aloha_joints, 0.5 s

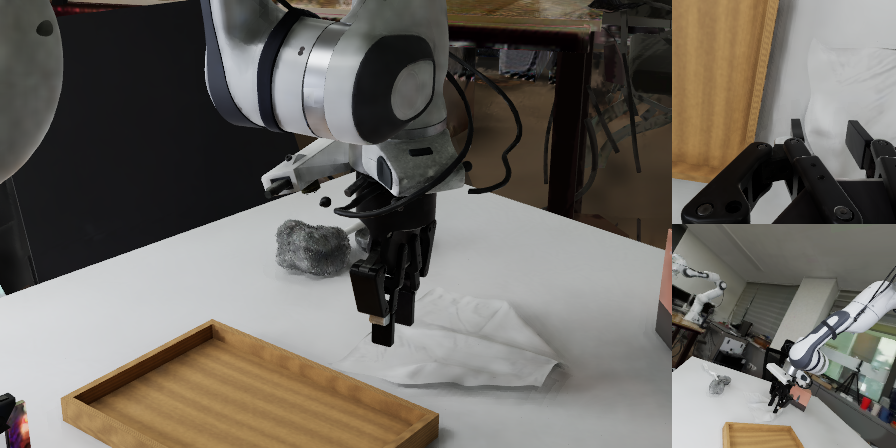R joints 21 41 0 -117 2 159 87, 544 211 56, 1 1 -100, 93 37 1, 41. Camera -115 -493 578, 59 71 -40, 77 -64 0
[0.366, 0.711, 0.006, -2.042, 0.041, 2.781, 1.524, 0.46]

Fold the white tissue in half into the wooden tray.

[0.381, 0.727, -0.009, -2.016, 0.039, 2.758, 1.546, 0.46]
